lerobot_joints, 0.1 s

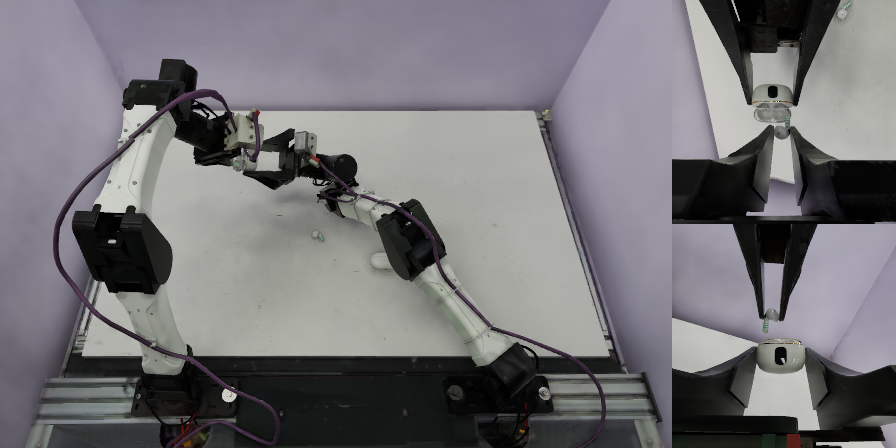R joints 36 169 135 77 -53 14, 455 192 184, -11 90 43, 94 -5 35, 54. L joints -4 113 117 -76 31 86, 431 223 222, 24 -53 -82, -96 1 -29, 18. Camera -169 6 949, 52 0 -86, -1 -100 -1
{"right_j1.pos": 35.6, "right_j2.pos": 168.8, "right_j3.pos": 134.6, "right_j4.pos": 76.9, "right_j5.pos": -52.5, "right_j6.pos": 13.9, "right_grip.pos": 62, "left_j1.pos": -3.8, "left_j2.pos": 112.9, "left_j3.pos": 117.3, "left_j4.pos": -76.1, "left_j5.pos": 31.0, "left_j6.pos": 86.2, "left_grip.pos": 21}

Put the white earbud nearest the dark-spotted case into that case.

{"right_j1.pos": 35.6, "right_j2.pos": 168.8, "right_j3.pos": 134.6, "right_j4.pos": 76.9, "right_j5.pos": -52.5, "right_j6.pos": 13.9, "right_grip.pos": 14, "left_j1.pos": -4.5, "left_j2.pos": 113.8, "left_j3.pos": 116.0, "left_j4.pos": -73.8, "left_j5.pos": 30.3, "left_j6.pos": 85.1, "left_grip.pos": 13}
